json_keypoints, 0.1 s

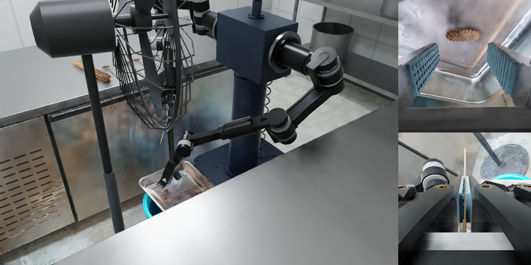R 418 -31 741, 40 68 -61, 30 -73 -61, 1. L 474 -15 373, 19 -32 -93, 89 46 2, 54. Camera 1024 1099 1522, -46 -69 -56, -83 56 0
{"right": {"points": [369.3, -113.0, 814.2, 414.4, -23.4, 747.5, 420.9, -38.9, 734.5]}, "left": {"points": [451.0, 23.1, 484.7, 506.8, 2.2, 374.1, 440.9, -32.3, 372.3]}}

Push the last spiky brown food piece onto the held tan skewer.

{"right": {"points": [369.3, -113.1, 814.1, 414.6, -23.9, 747.1, 420.7, -38.4, 734.8]}, "left": {"points": [451.0, 22.3, 482.4, 507.4, 1.7, 371.9, 440.4, -33.2, 370.0]}}
